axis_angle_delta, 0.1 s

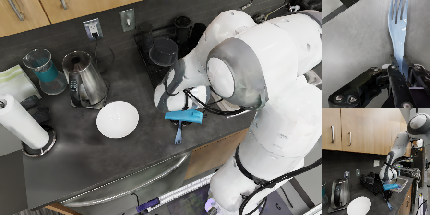R 335 26 146, -21 13 -97, 56 83 0, 14. Camera -47 284 1070, 47 -21 -86, -42 -91 -1

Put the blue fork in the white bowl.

position: -1.3 1.0 2.1; rotation: -0.45 0.04 -0.89 0.3; gripper: 0.0
